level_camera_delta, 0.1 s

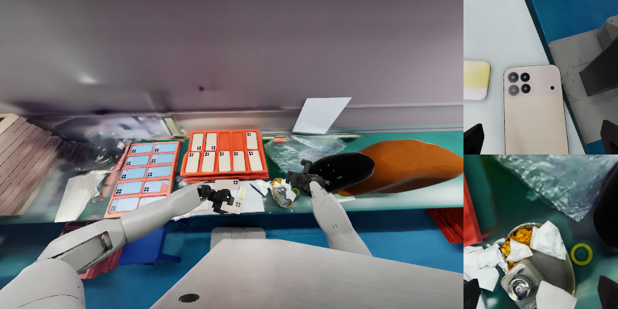R 356 688 249, 12 88 46, 96 0 -26, 89. L -21 825 136, 59 79 -19, -29 -1 -96, 89. Base. Head 0 60. Camera 928, 0 86 51, 100 0 0

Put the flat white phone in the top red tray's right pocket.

R500500500500500500500 L499513505501497500500 B500500500
